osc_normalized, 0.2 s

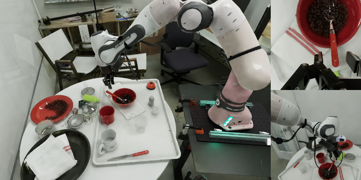R 657 -173 143, -12 4 -99, 16 99 2, 45. Camera 444 570 778, 6 -74 -67, -100 -8 0

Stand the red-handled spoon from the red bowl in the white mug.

[0.037, 0.017, -0.015, 0.008, 0.012, 0.009, -0.09]
